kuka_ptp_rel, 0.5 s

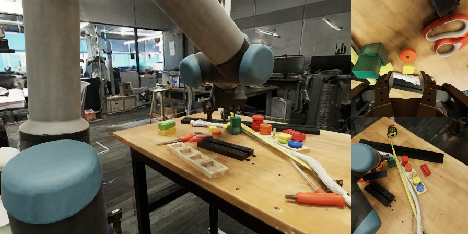R joints -190 -84 123 -146 -60 121, 546 164 67, 34 45 -83, -80 60 -1, 45. Camera -40 -308 244, 62 75 -23, 77 -64 -3

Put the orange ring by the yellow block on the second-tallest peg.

PTP_REL {A1 -0.09, A2 2.94, A3 2.25, A4 -5.11, A5 0.06, A6 -0.11}
GRIP(9.9)
